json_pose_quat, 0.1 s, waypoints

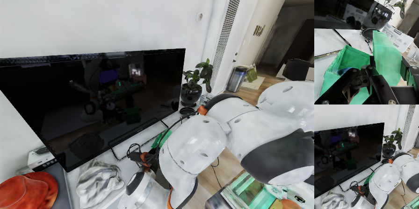R 401 341 114, 58 -81 -3, -71 -52 47, 40. Camera 49 577 684, 74 -40 -54, -47 -88 2
{"arm": {"position": [0.401, 0.341, 0.114], "rotation": [0.459, 0.698, -0.165, 0.524], "gripper": 0.040}}

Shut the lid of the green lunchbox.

{"arm": {"position": [0.410, 0.344, 0.105], "rotation": [0.531, 0.701, -0.087, 0.468], "gripper": 0.001}}
